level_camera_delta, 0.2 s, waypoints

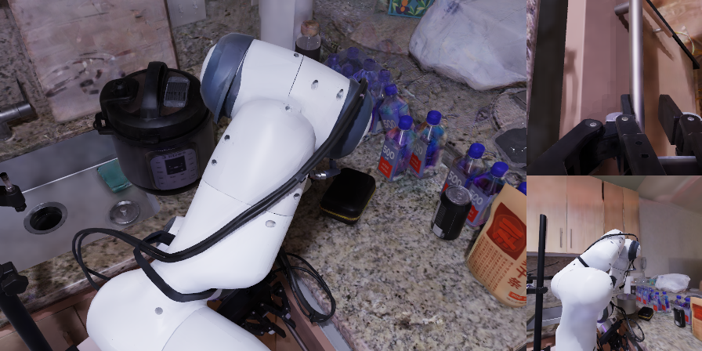R 48 1005 512, 69 68 -23, -70 56 -43, 26. Camera 921, 0 72 69, 100 0 0

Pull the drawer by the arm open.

R475488486495501512499
